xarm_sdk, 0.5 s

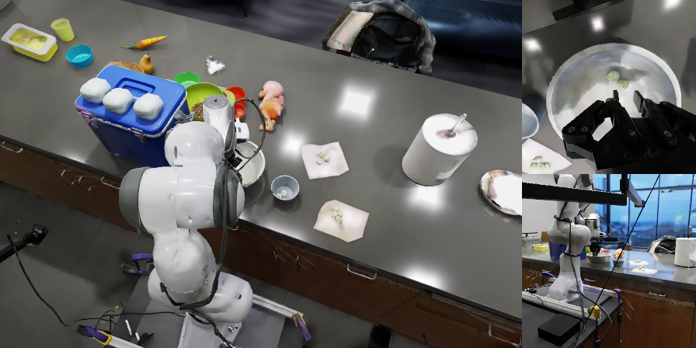R 468 133 65, 0 0 -100, 31 95 0, 33. Camera -138 -203 1141, 49 16 -86, 32 -95 0
arm.set_servo_cartesian([468.3, 132.7, 64.9, 180.0, 0.1, 162.1])
arm.set_gripper_position(316)

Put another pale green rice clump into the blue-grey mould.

arm.set_servo_cartesian([466.2, 136.9, 43.5, 180.1, -0.2, 179.4])
arm.set_gripper_position(323)
